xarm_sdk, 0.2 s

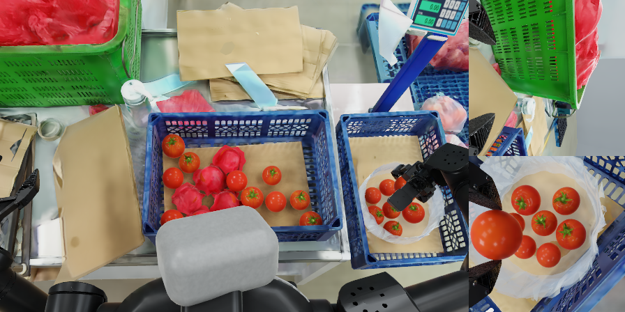R 403 -575 180, 14 -12 -98, 76 65 2, 71. L 377 455 509, 90 -34 -26, -35 -94 1, 92. Camera 12 -26 1397, 38 -1 -92, -2 -100 1
right.set_servo_cartesian([403.5, -575.4, 180.3, 178.6, 10.5, 130.3])
right.set_gripper_position(654)
left.set_servo_cartesian([376.5, 454.7, 509.3, 177.7, -75.2, -18.5])
left.set_gripper_position(850)

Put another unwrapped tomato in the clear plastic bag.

right.set_servo_cartesian([401.3, -588.8, 149.4, 178.9, 10.5, 129.9])
right.set_gripper_position(623)
